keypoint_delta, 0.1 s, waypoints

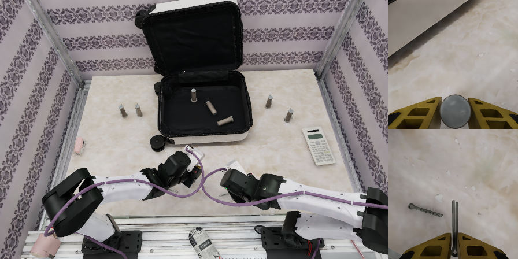R 116 893 331, -14 87 48, 84 -15 52, 3. L -34 907 416, 50 66 56, 74 1 -67, 20. Camera 977, -4 84 54, 100 4 0

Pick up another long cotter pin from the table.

R511494499506496511498496507 L503511497502481518532482492
